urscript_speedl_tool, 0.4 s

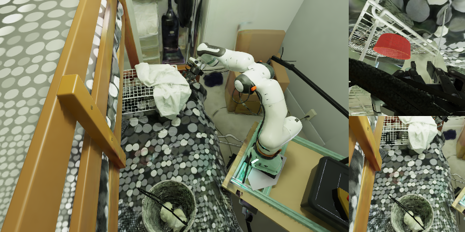R 67 1015 965, -63 58 -52, 75 28 -60, 30. Camera 1279, 0 83 55, 100 0 0

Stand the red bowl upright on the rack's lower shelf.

speedl(in_tool([0.022, 0.083, -0.177, 0.21, 0.01, 0.30]), a=5)
rq_move(113)
